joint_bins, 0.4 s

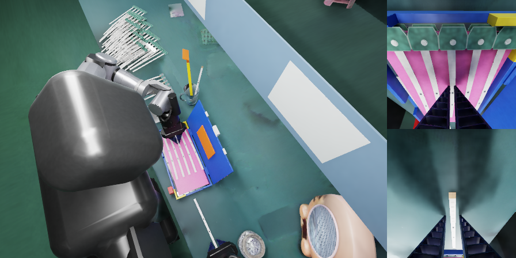R joints -33 -89 82 -106 -105 23 7, 178 -321 13, 1 30 -95, -100 4 0, 25. L joints -18 61 -43 -119 60 63 -43, 235 164 37, 1 -30 -95, 100 -8 4, 9. Camera 142 -192 969, 19 37 -91, 89 -46 0

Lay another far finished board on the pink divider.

128 129 128 129 128 128 126 0 128 127 128 129 128 128 128 53
